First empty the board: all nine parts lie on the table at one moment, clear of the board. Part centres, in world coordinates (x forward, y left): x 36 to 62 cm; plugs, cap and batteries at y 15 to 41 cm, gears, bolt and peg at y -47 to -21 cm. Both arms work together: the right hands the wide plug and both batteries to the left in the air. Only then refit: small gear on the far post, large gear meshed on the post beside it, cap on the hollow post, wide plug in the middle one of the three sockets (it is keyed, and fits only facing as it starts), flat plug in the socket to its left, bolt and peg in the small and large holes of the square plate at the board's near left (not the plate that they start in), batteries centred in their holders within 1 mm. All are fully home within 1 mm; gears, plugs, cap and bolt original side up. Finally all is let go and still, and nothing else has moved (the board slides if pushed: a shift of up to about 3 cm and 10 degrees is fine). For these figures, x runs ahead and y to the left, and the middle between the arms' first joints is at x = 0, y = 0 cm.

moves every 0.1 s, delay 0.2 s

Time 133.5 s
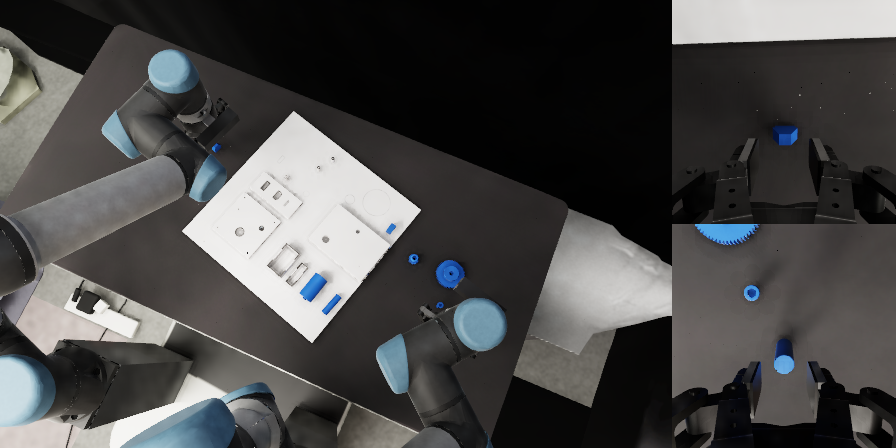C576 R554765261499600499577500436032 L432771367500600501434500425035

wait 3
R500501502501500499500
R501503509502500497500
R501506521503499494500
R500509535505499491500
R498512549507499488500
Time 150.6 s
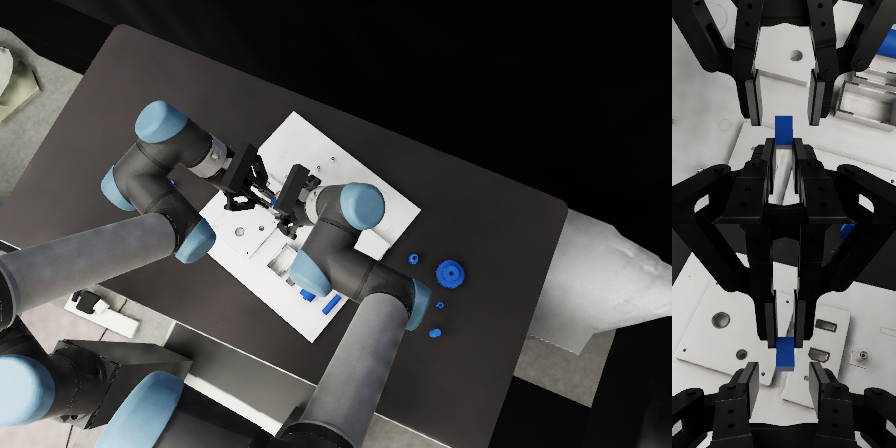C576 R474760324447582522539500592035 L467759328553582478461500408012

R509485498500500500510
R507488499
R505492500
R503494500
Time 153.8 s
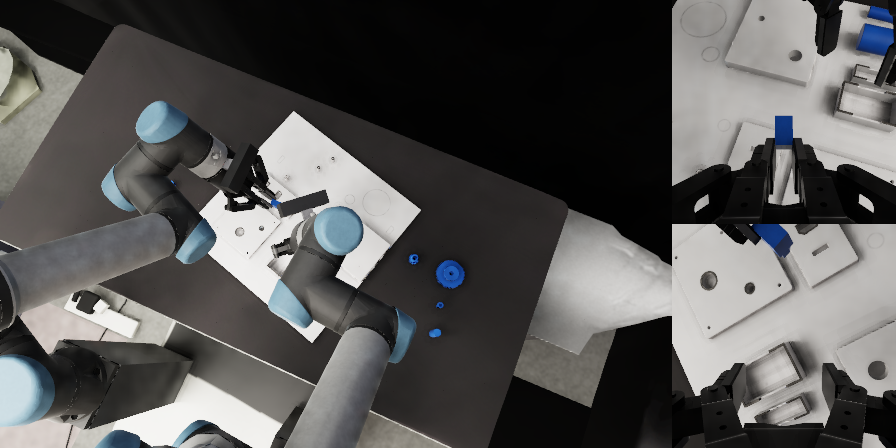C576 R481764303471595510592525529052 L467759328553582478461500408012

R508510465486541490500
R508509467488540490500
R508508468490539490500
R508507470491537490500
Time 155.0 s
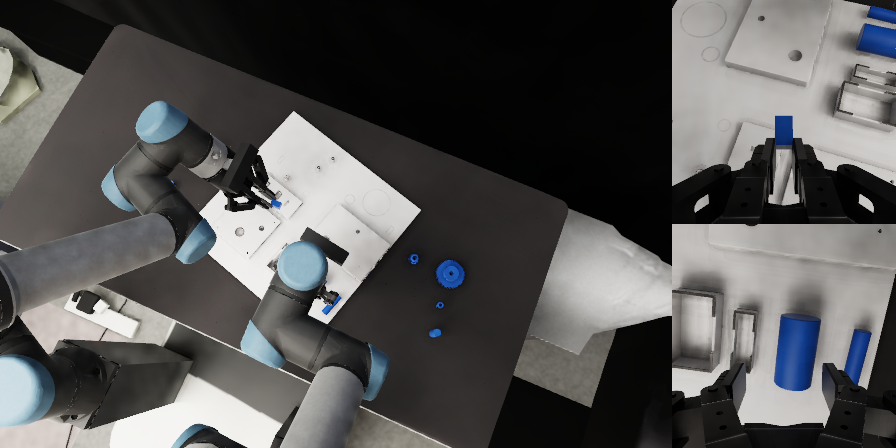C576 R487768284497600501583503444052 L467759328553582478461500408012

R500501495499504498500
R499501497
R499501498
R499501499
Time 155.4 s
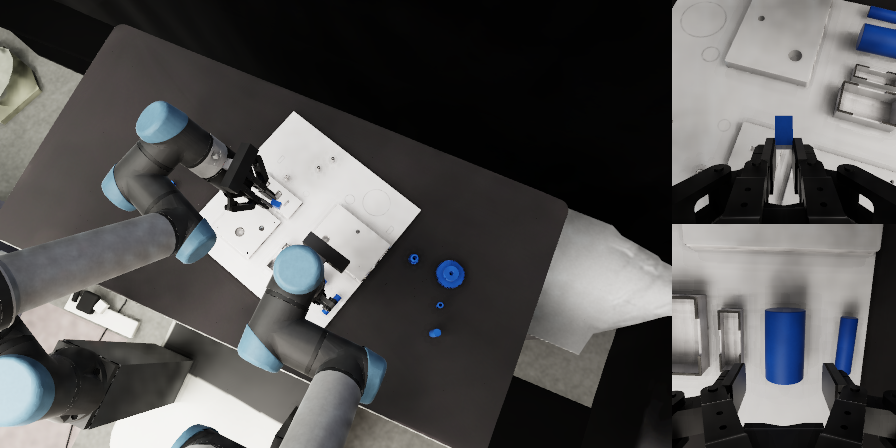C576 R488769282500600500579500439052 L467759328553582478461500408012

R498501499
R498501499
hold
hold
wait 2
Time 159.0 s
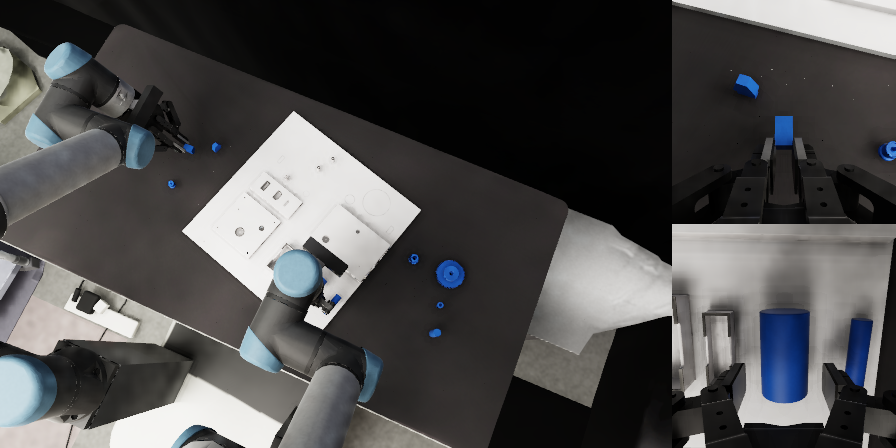C576 R487777282500600500578500438052 L411775367551583478461500408012

L492503503
L498501501
hold
L503500500
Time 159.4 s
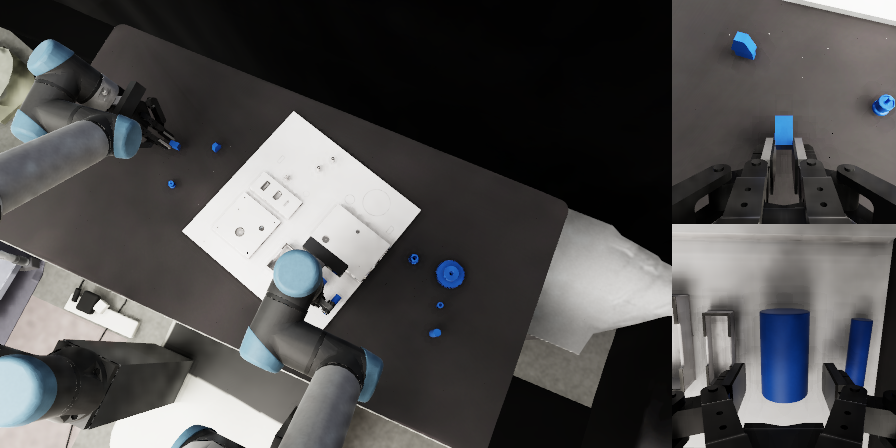C576 R487777282500600500578500438052 L405776368552583478461500408012

L504499499
L503499499
L503499499
L503499499
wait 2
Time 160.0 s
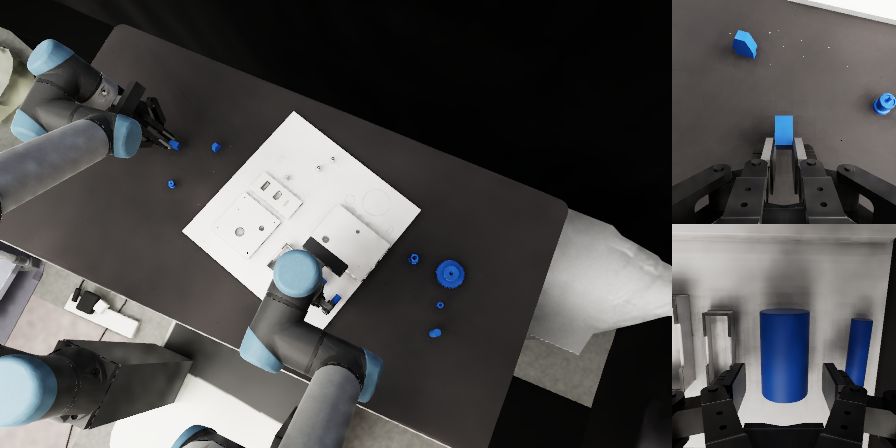C576 R487777282500600500578500438052 L406776368552582478461500408012

hold
hold
hold
hold
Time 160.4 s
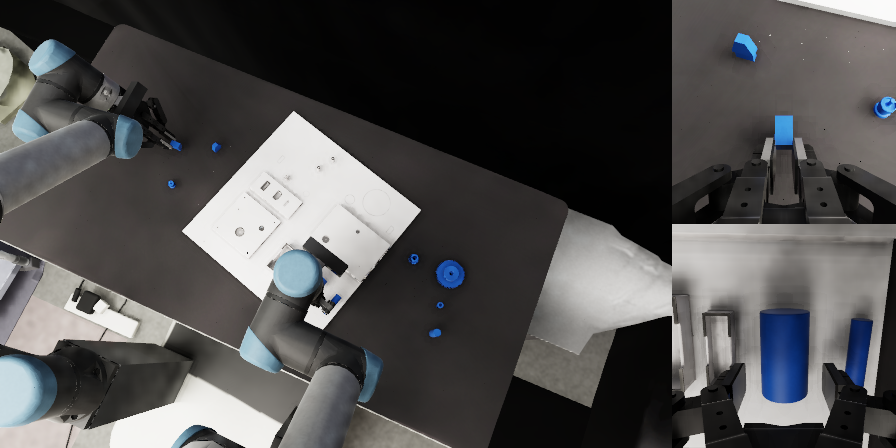C576 R487777282500600500578500438052 L407776368552582478461500408012

L499503501
L499509501
L499512501
L499511500
L499510500
L499507499
L499505499
L499504499
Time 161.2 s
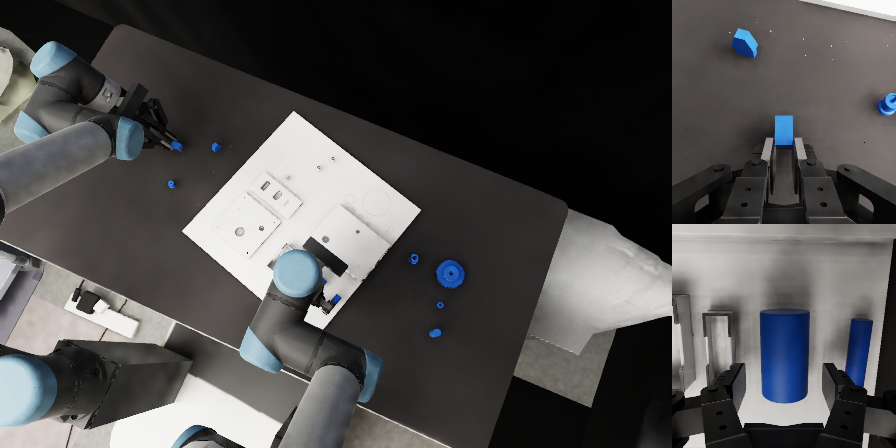C576 R487777282500600500578500438052 L407778368552583478461501408012

L499504500
L499504500
L499503500
L499503500
L499503500
L499503500
L499503500
L499503500
L499503499
L499503499
R500501500500500500460 L499503499500500501514
R500501500500500500460 L499503500500500501509
R500501500500500500460 L499503499499500501509
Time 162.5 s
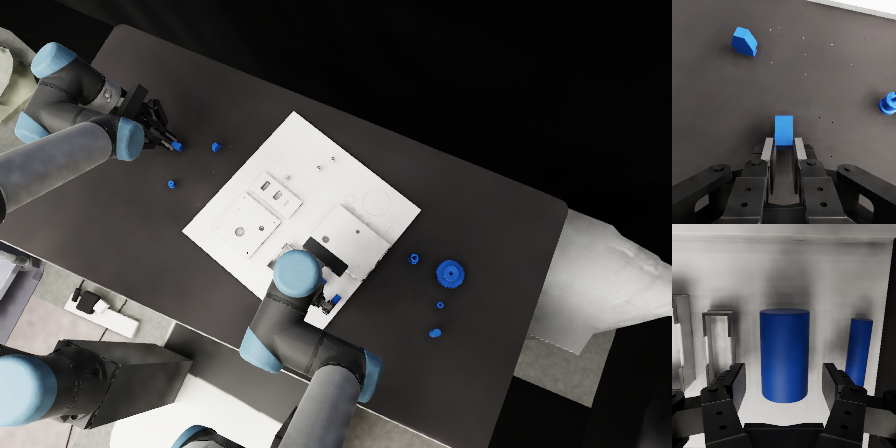C576 R487777282500600500578500438052 L407778368552582479461501408012

L499503499499500501509
R500501499500500501460 L499503499499500501508
R500500499500500501470
R500496499500500501470
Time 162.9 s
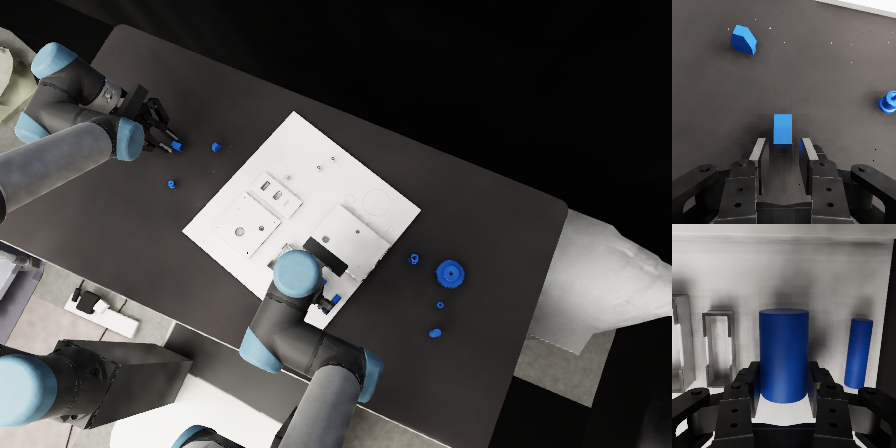C576 R487777282500600500578500438031 L406778368552583478461500408021

R500492499500500500470
R500488499
R500485500
R501484501
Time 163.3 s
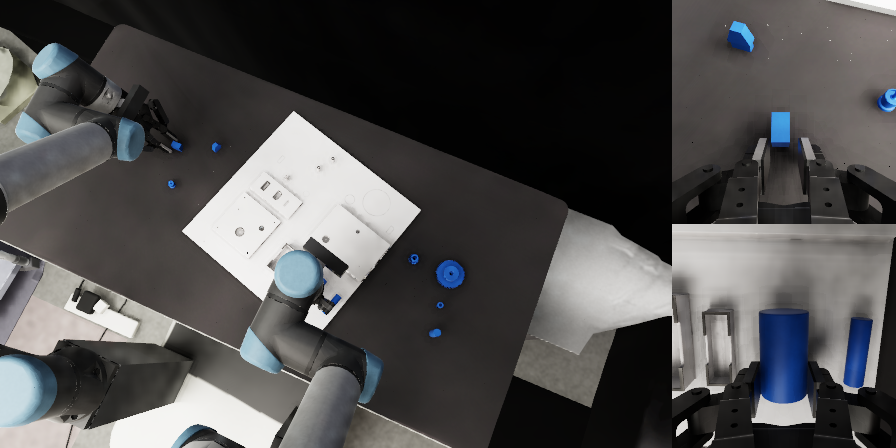C576 R487776281500600500578500438031 L406779368551583478461500408021

R501484502
R501486502
R501483502 L500493500500500500528
R501480502 L500487500500500500528
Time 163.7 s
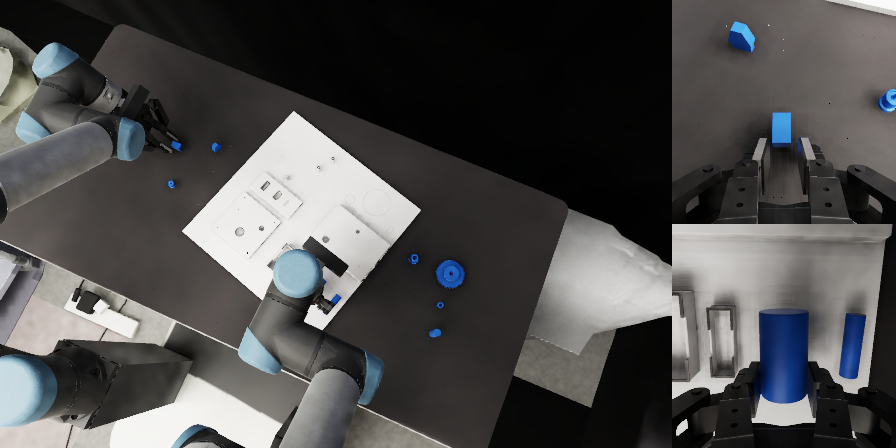C576 R487773281500600500578500438031 L406779368551583478461500408021

R501477502 L500481500500500500528
R501476502 L500478500501500500528
R501480501 L500481501501500500519
R501485501 L500486501
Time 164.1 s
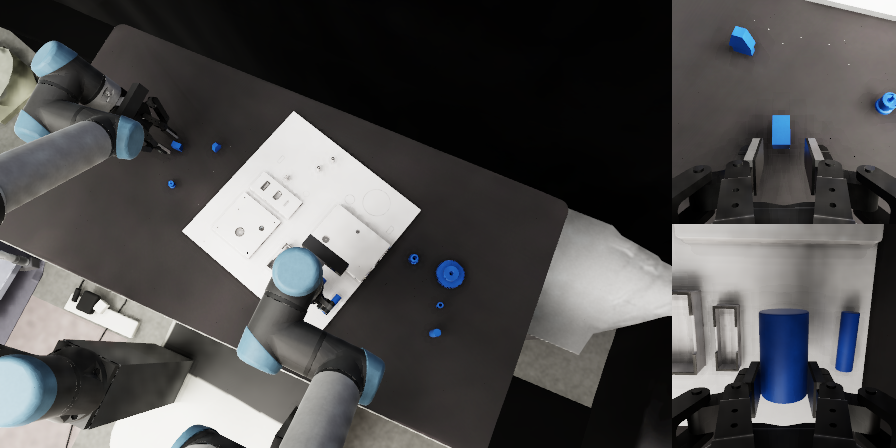C576 R487769281500600499578500438031 L406776368551583478461499408045

R501490501 L500491501
R501494501 L500494501
R501496502 L500496501
R501497502 L500497500
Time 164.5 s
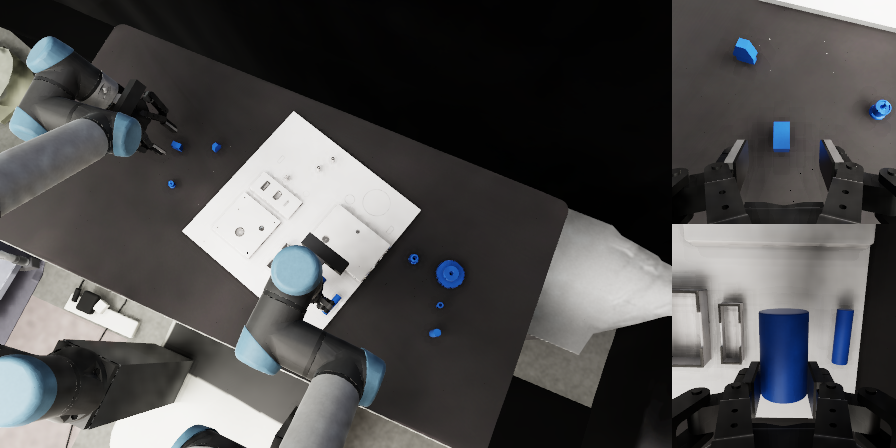C576 R487766281500600500578500438031 L406774368551583478461500408049

R500498501 L500498500
hold
hold
hold
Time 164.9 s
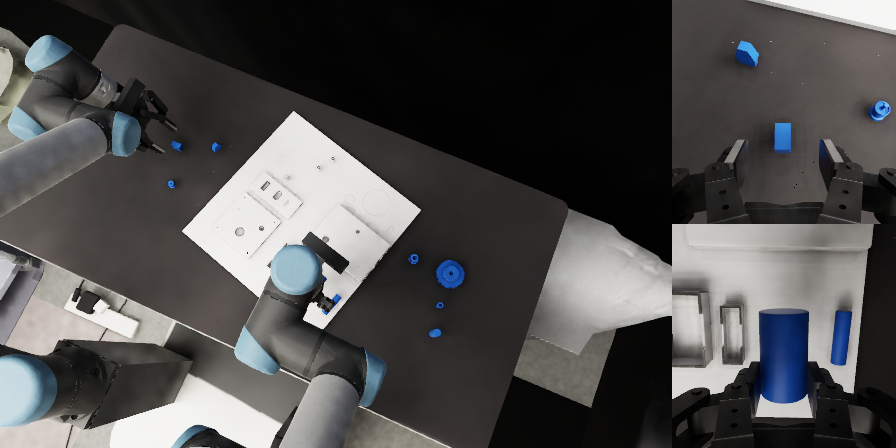C576 R487765282500600500578500438031 L406773368551583478461500408049

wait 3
L502501499499498500500
L506500497498496500500
L511499495496493500500
L516498493495491500500
L520496491493488500500
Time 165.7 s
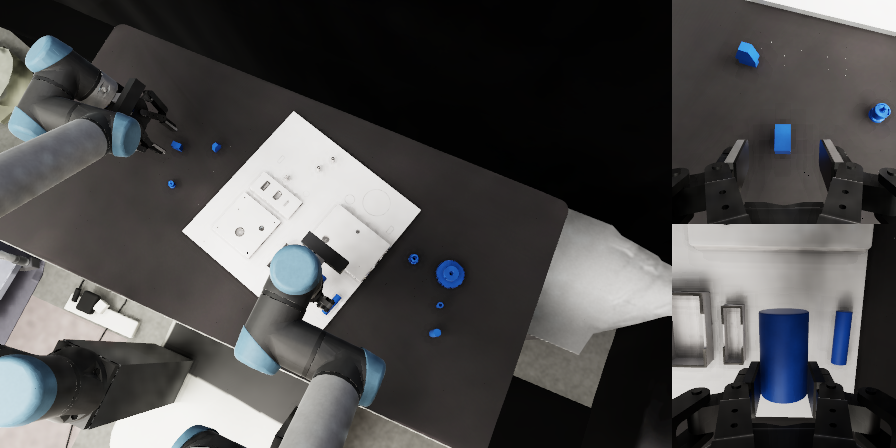C576 R487765282500600500578500438031 L407773368552583479463499407049

L525495489492486500500
L528493487490484500500
L532492484489482500500
L535491482487480500500
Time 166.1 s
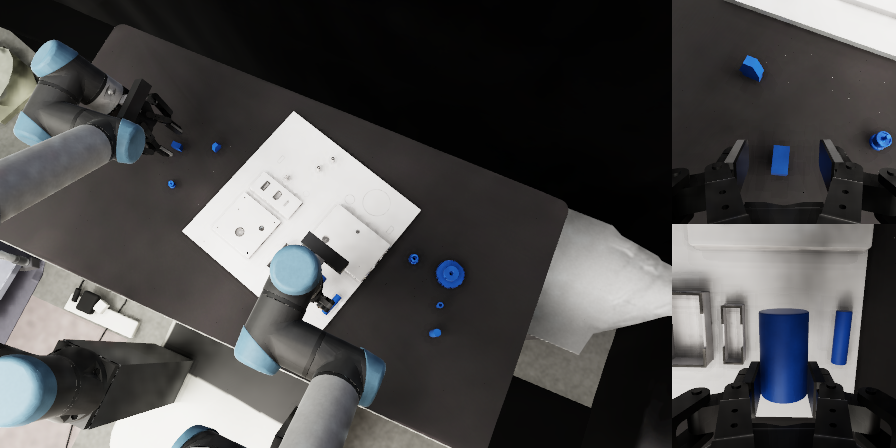C576 R487765281500600500578500438031 L412772366554582479472494404049

L538490479486479499500
L539489476485478499500
L541488474483477499500
L542487471482476499500
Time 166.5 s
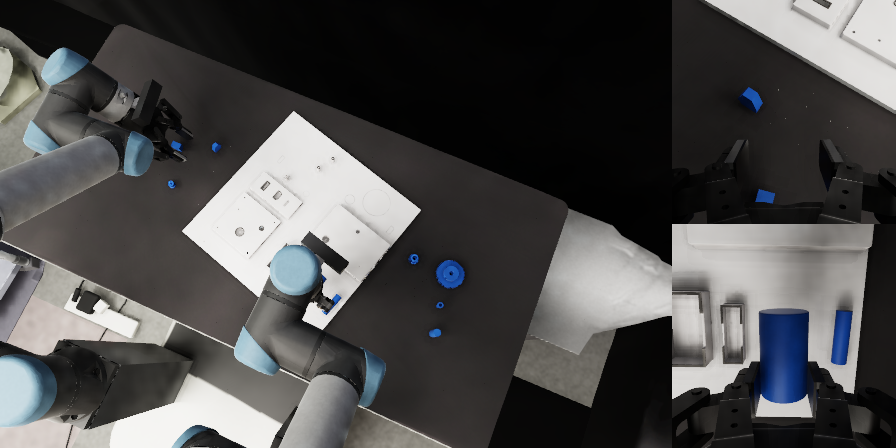C576 R487765281500600500578500438031 L420770361557580480489483402049

L542486469480475499500
L542485466479475499500
L541484464478475499500
L540483462477476499500
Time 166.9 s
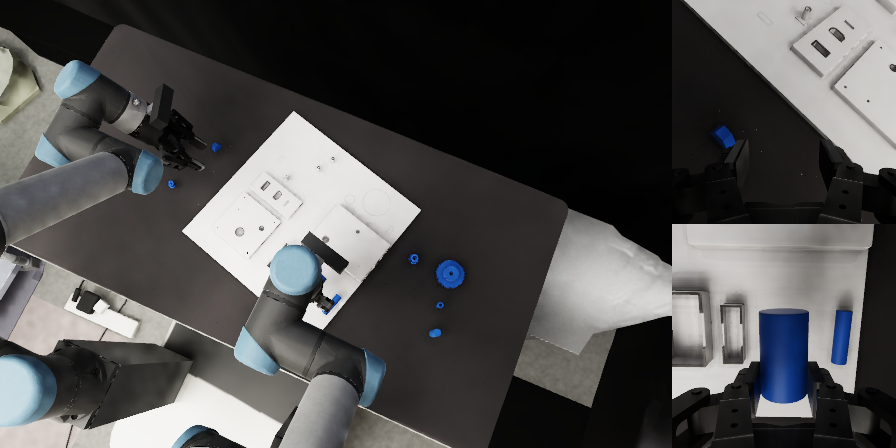C576 R487765281500600500578500438031 L430767354562576480508468406049

L539483460476476499500
L538483458475477499500
L536482457474478500500
L534482457474479500500
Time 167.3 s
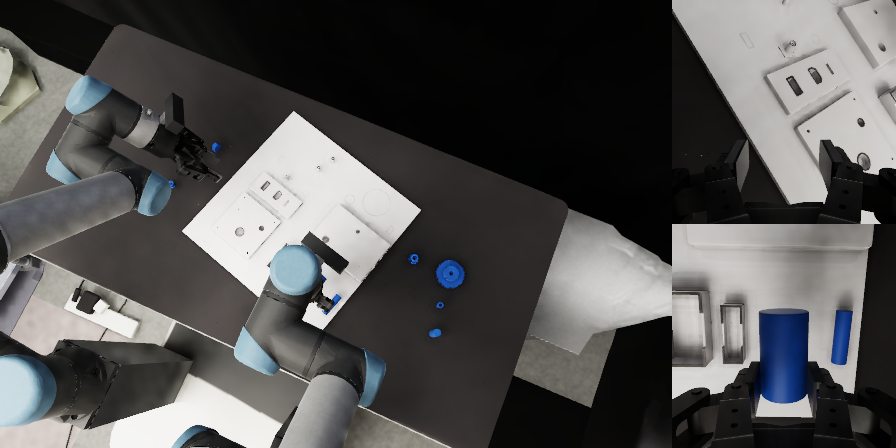C576 R487765281500600500578500438031 L440764345566572479526451417049

L531482457474480500500
L528482457475481500500
L526483458475482500500
L523483459476484501500
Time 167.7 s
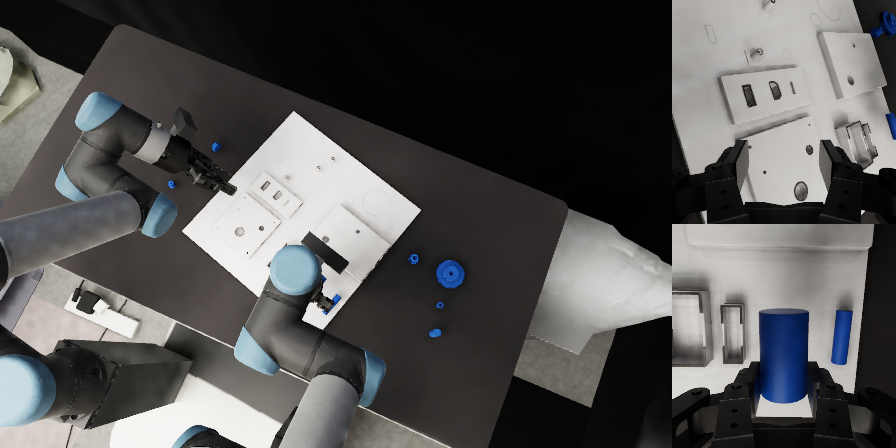C576 R487765281500600500578500438031 L448760335570567476540435435049

L520484460477486501500
L518485462478487501500
L515486465480489501500
L513487469482490501500
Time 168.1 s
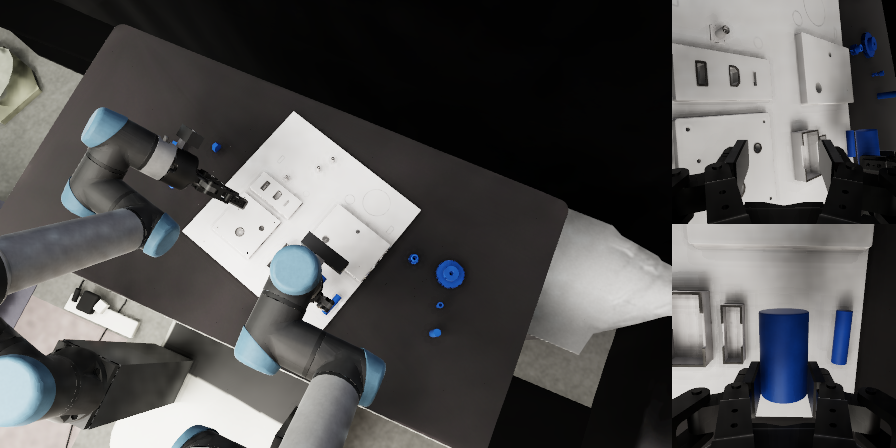C576 R487765281500600500578500438031 L453756325573563473548425455049

L511489473484491501500
L509490477486493501500
L507492481489495501500
L505494486492496500500
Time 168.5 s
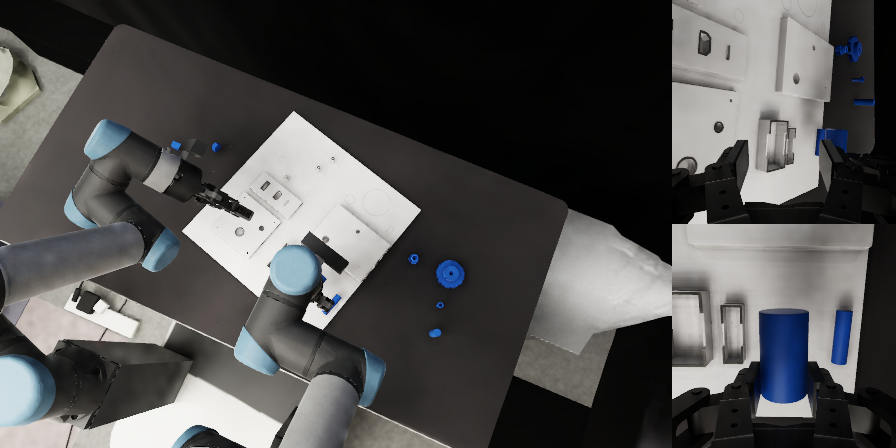C576 R487765281500600500578500438031 L456753318575559470552420471049

L503496491495498500500
L502497495
L501498497
L500498499
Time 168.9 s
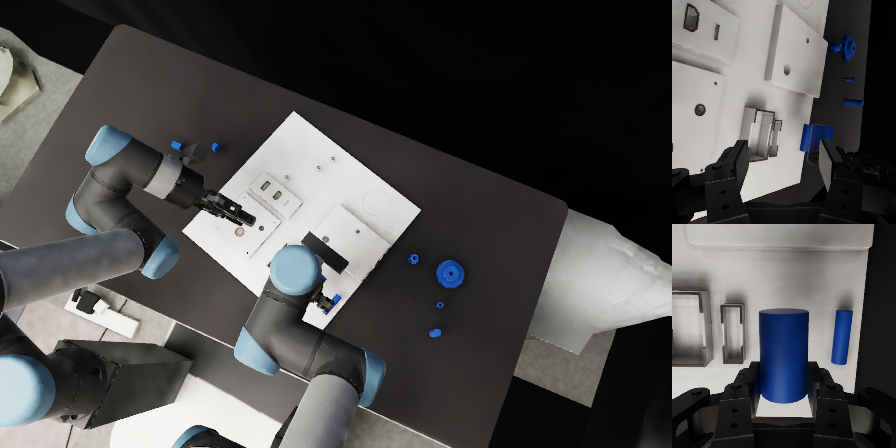C576 R487765281500600500578500438031 L457752315576557468553418477049

hold
hold
hold
R499501501500499502490
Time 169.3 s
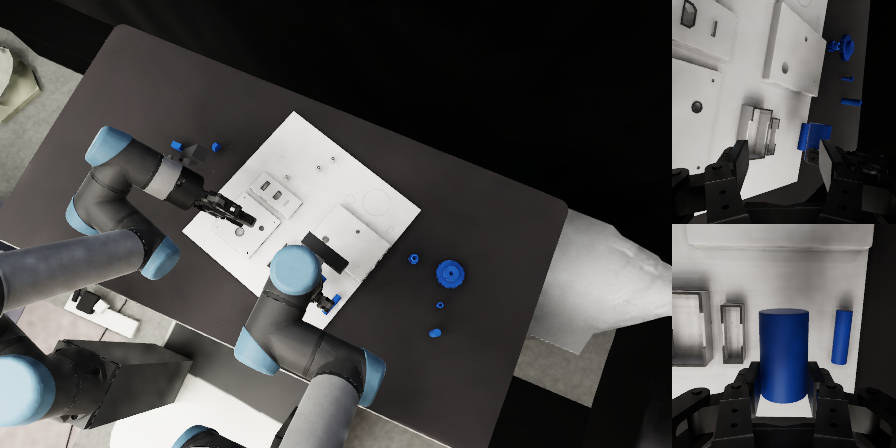C576 R487765281500600500578500438031 L457752315576557468553418478049

R493503503501498506490
R484506506502495512490
R474509510503492519490
R464509515505489526490
R457508520508488532490
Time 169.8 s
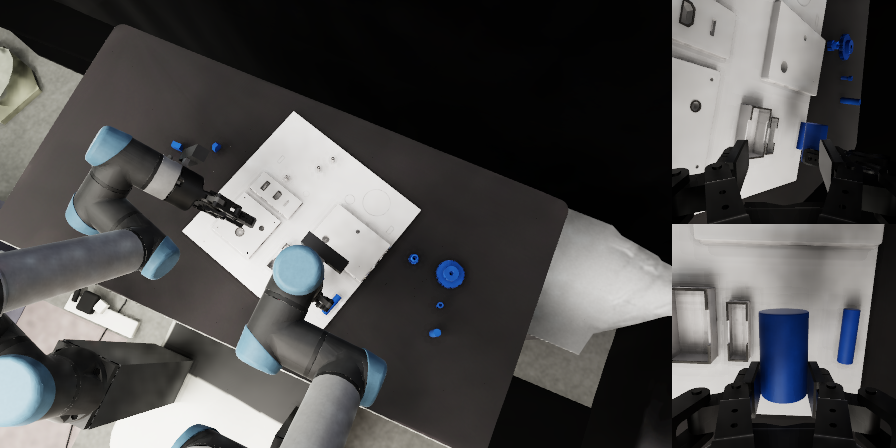C576 R485766282494600501580505440031 L457752315576557468553418478049

R453503525512487536490
R451497530516488539490
R454489535520489540490
R459482538523491539490
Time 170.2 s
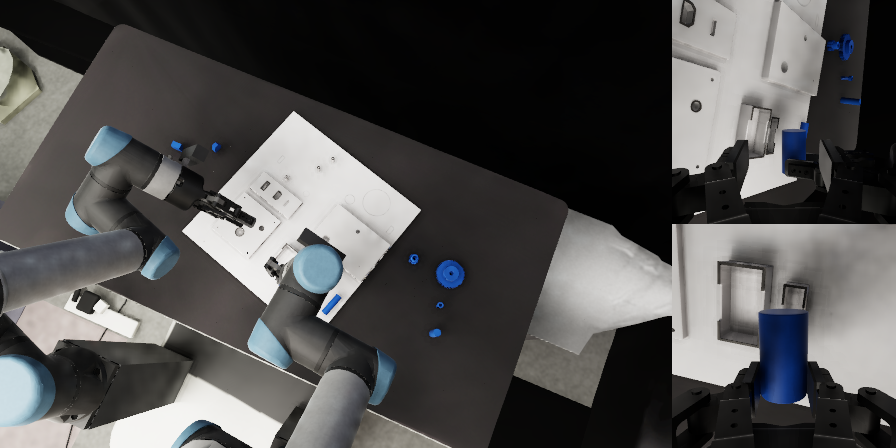C576 R474768287467594505581531450031 L457752315576557468553418478049

R466476540525494537490
R475472540525497533490
R483472538524499529490
R490474533521501523490
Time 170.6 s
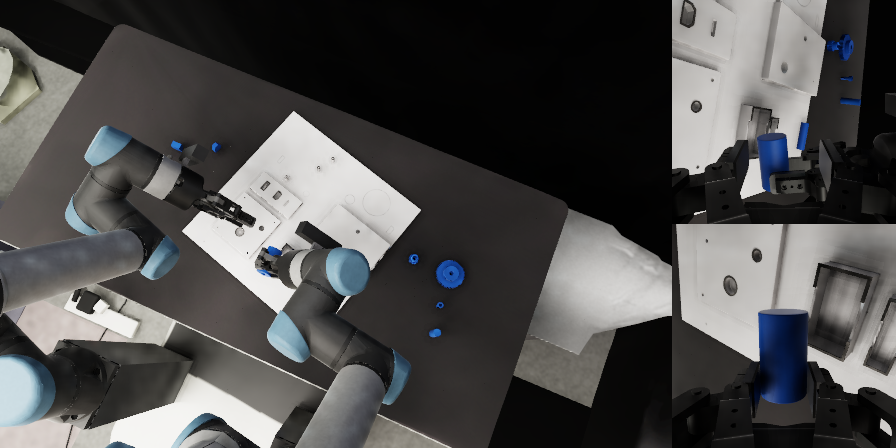C576 R464764296438577518568564464031 L457752315576557468553418478049

R495480525516502517490
R498486517511502511490
R500492510506501506490
R500496505503501503490
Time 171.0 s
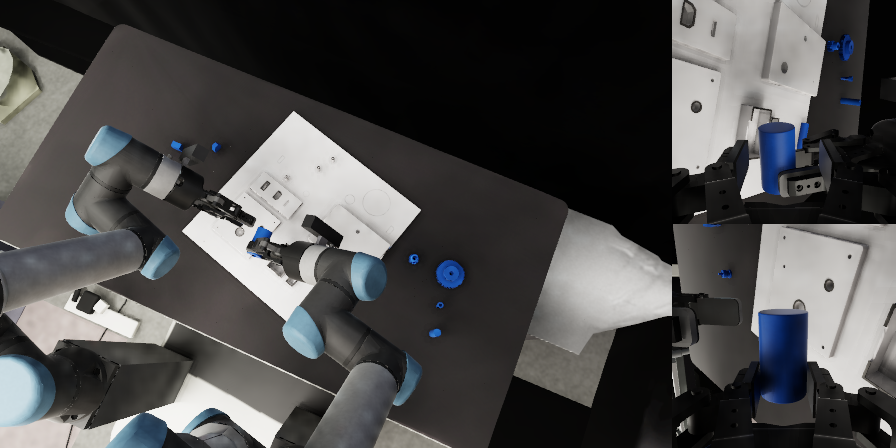C576 R461758303426560530555580476031 L457752315576557468553418478049

R501498502
hold
hold
hold
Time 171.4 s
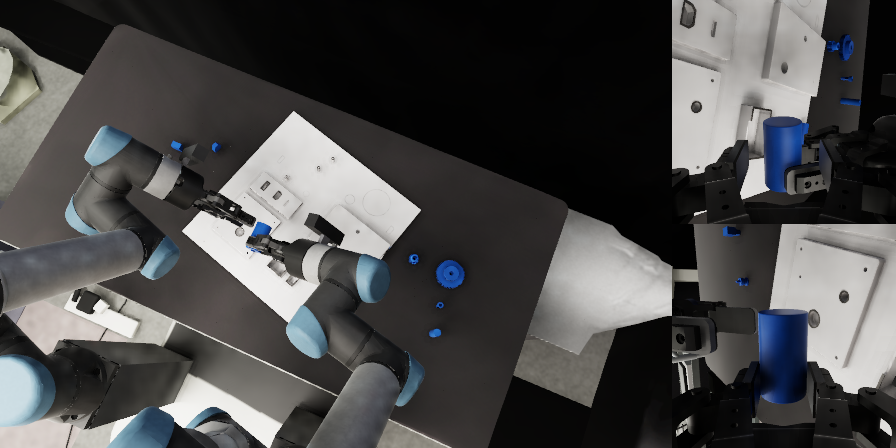C576 R461757304424557532553582478031 L457752315576557468553418478049

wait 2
L508506497
L521516491
L528522487
L525519488
L518514491
L511508494
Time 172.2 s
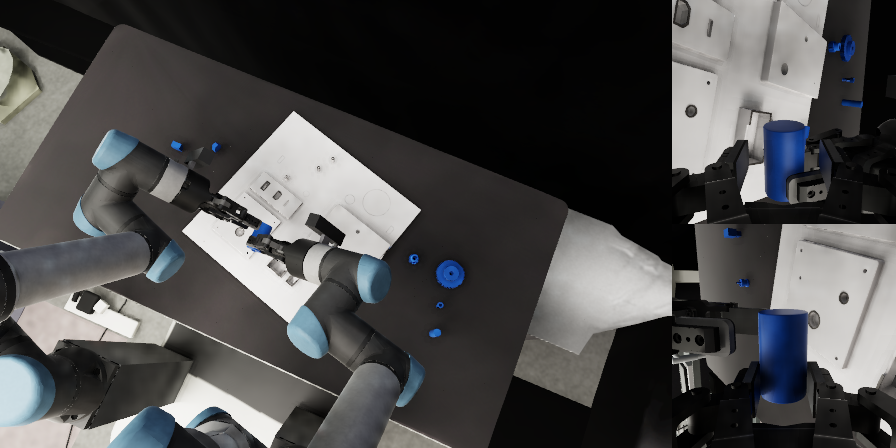C576 R462757304424557532553582478031 L461755313576557468553418478049

L506505497
L503503498
L502502498
L501501499
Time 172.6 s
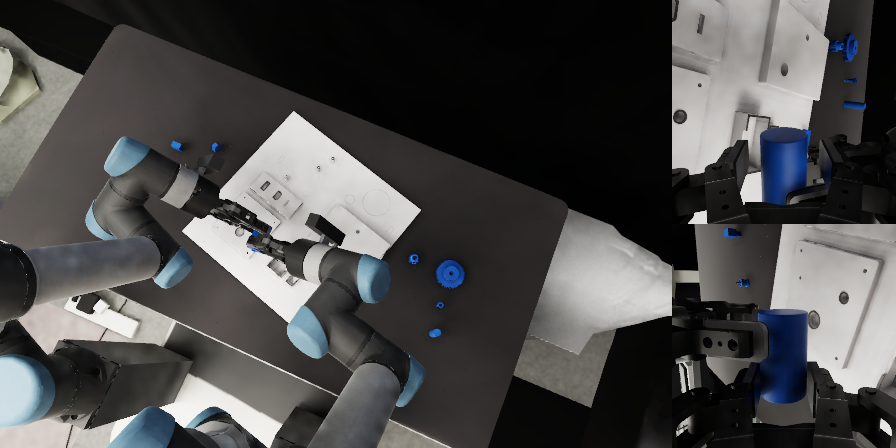C576 R462757304424557532553582478031 L464757312576557468553418478049

hold
hold
hold
hold
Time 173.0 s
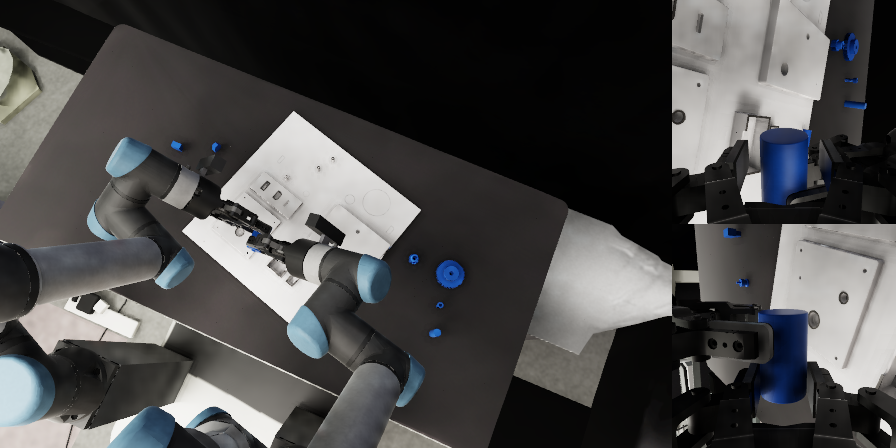C576 R462757304424557532553582478031 L464757312576557468553418478049

L499500500500500500460
L499500500500500500460
L499500500500500500460
hold
L499499500500500500460
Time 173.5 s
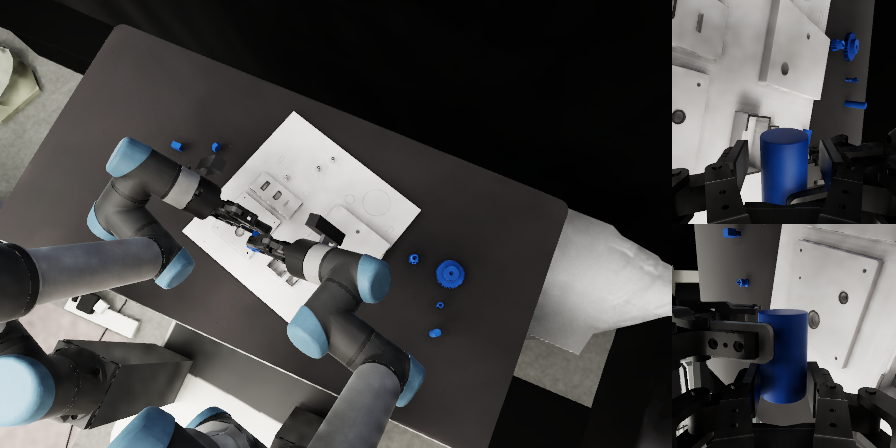C576 R462757304424557532553582478031 L464757312576557468553418478040

L499499500500499500469
L499499500500499500469
L500499500500499500469
hold
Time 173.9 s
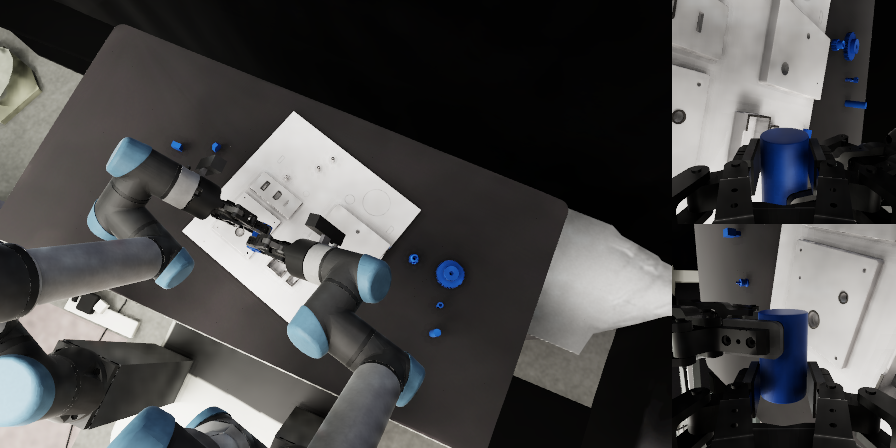C576 R462757304424557532553582478031 L464757312576557468553418478031

R500500500500500500514
R500500500500500500512
R500500500500500500512
R500500500500500500512
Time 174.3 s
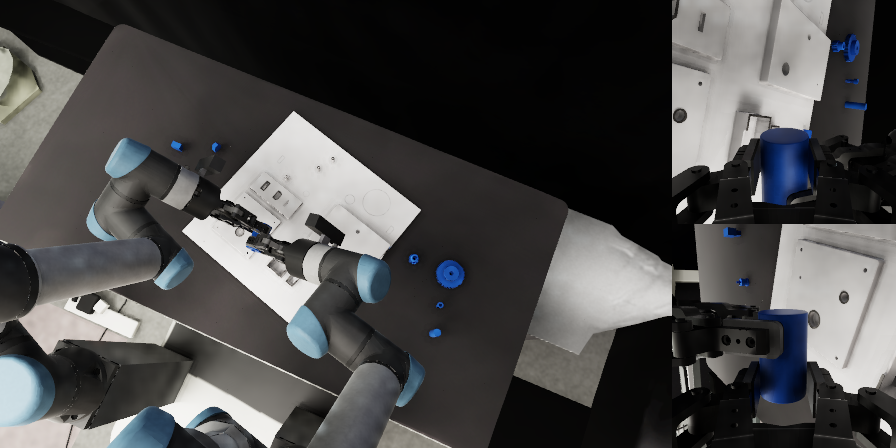C576 R461757304424557532553582478031 L464757312576557469553418479031

R505497498500500500512
R509494496
R514490495
R517487494
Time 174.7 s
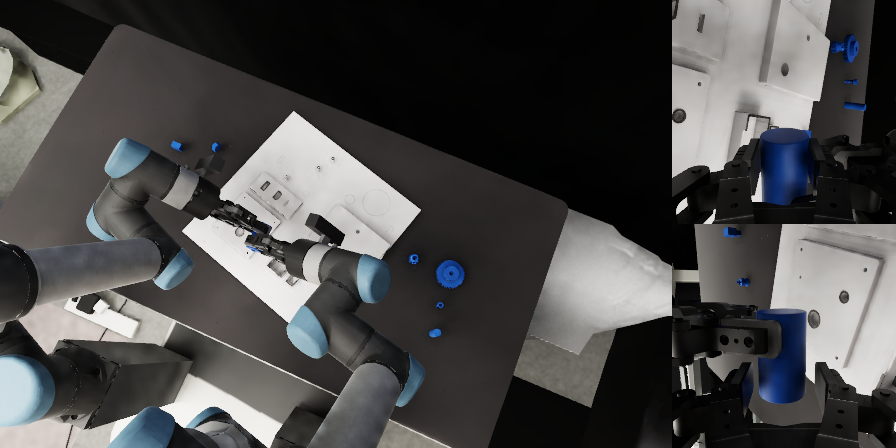C576 R462757304424557532552582477043 L464757312576557469553418478031

R519485494
R515488495
R511491497
R507494499
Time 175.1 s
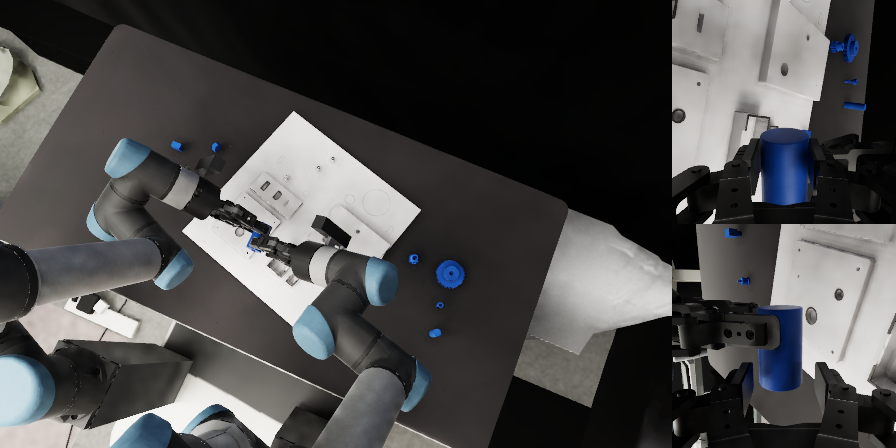C576 R465754302424557531552582477043 L464757312576557469553418478031

R504496500
R503497501
R502498501
hold
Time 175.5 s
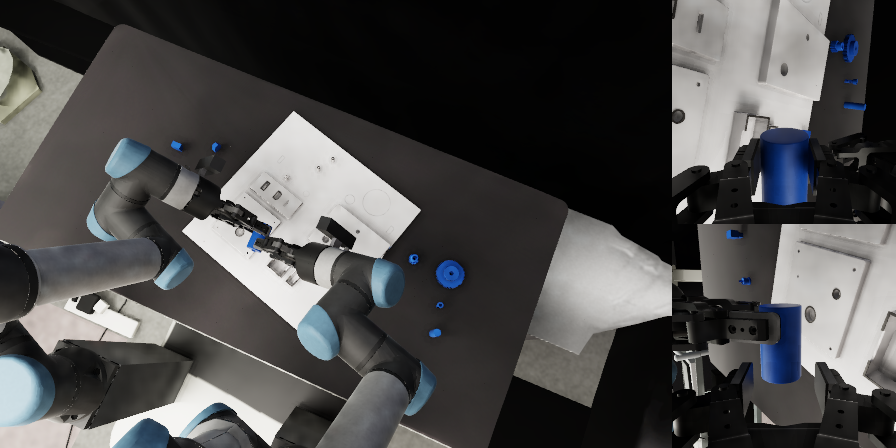C576 R467753302424557531552582477043 L464757312576557469553418478031

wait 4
R500503498499499499500
R501510491495499495500
R504521481489499489500
R510532470483500482500
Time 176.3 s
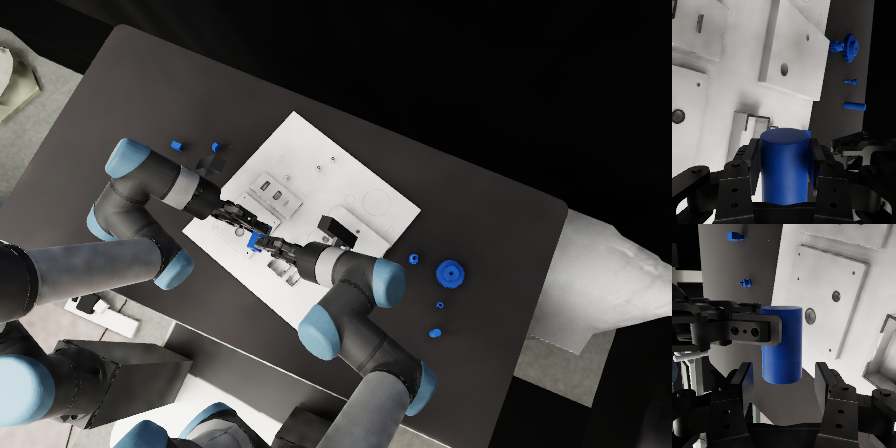C576 R467753302425558531553582477043 L464757312576557469553418478031

R519541459478501474500
R530546452474504467500
R541546448472508461500
R552541447473512457500
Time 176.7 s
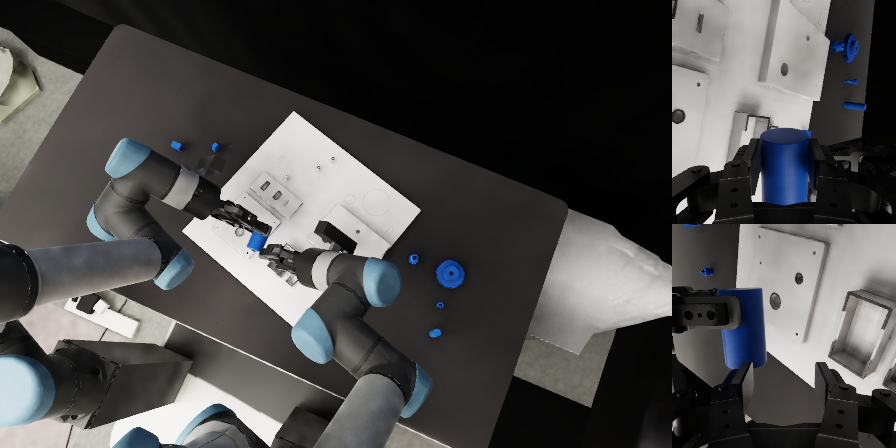C576 R470761294435573522565568467043 L464757312576557469553418478031

R560533450475516455500
R564523454479518456500
R562513460484519459500
R555506467489517464500
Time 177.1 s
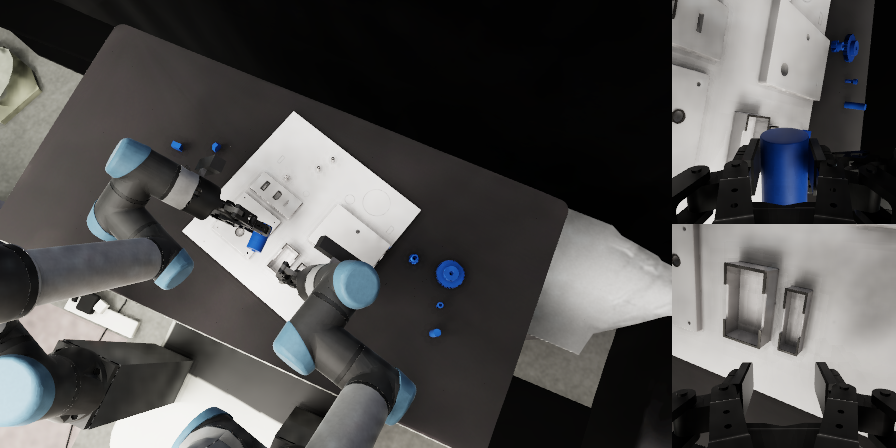C576 R483771282467594507579532448043 L464757312576557469553418478031

R542501476493514473500
R527500484496509482500
R515499490497506490500
R507500494498503495500
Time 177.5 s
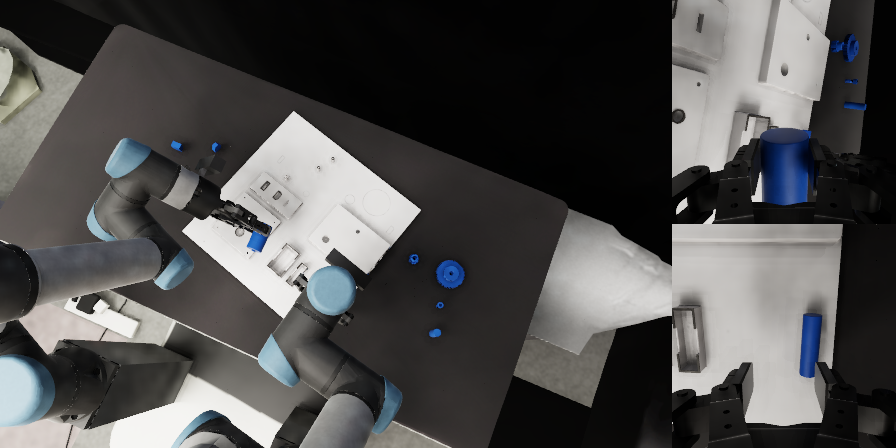C576 R496772275495600501576505436043 L464757312576557469553418478031

R502501496
R500501497
R499501498
R499501499
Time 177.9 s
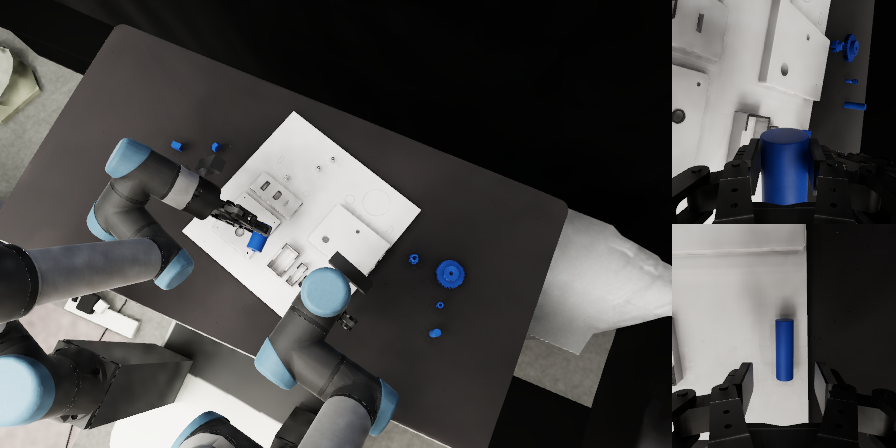C576 R498772274499600500575500434043 L464757312576557469553418478031

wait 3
R499507500
R499520499
R499526499
R499523499
R499517499
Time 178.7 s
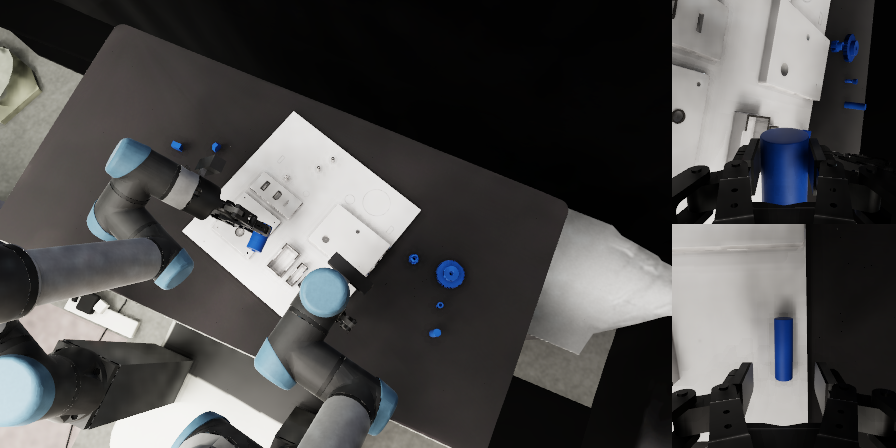C576 R498774274500600500575500434043 L464757312576557469553418478031

R499510500
R500505500
R500503500
hold
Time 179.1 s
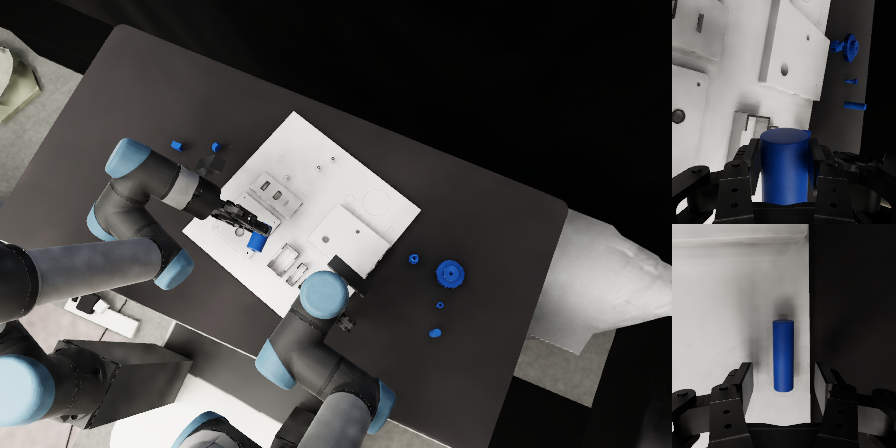C576 R497778273500600500575500434043 L464757312576557469553418478031

hold
hold
hold
L498503502501500501490
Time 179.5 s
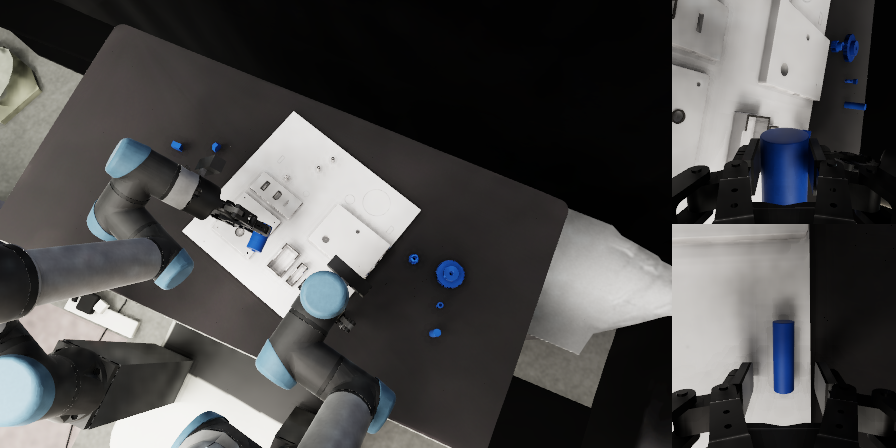C576 R497779273499600500575500434043 L464757312576557469553418478031

L492508507504500505490
L483517513509499511490
L469526521514500519490
L452533526519501527490
L434537529523504534490
L416537529525507540490
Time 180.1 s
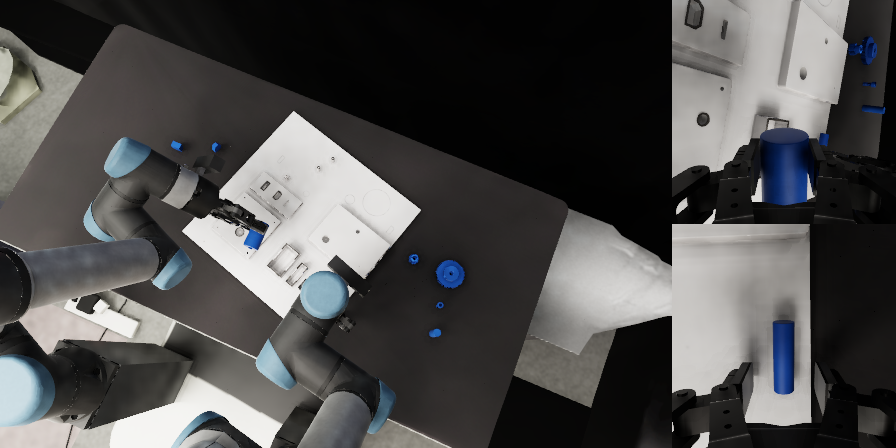C576 R497779273499600500575500434043 L460762315569567474561426472031

L400533527525511544490
L389526523524515545490
L385517519521518545490
L390508514517519542490
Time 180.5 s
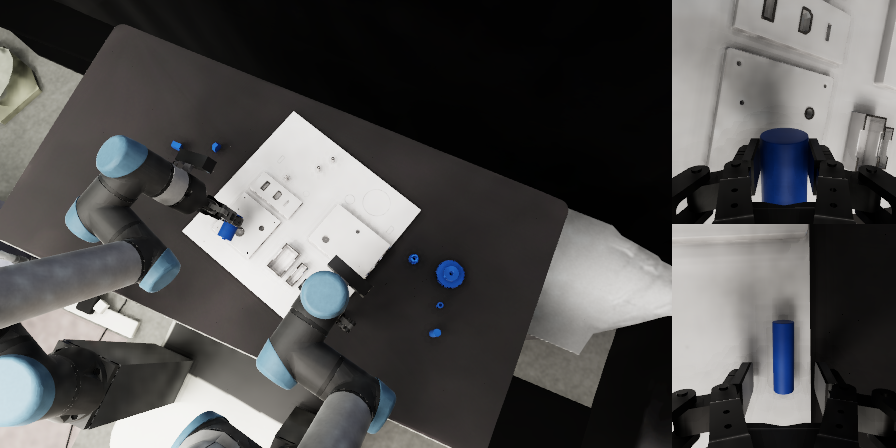C576 R497779273499600500575500434043 L440771322542590487579457456031

L403501510513518536490
L425497507509514528490
L450496504506509518490
L470497503503506511490
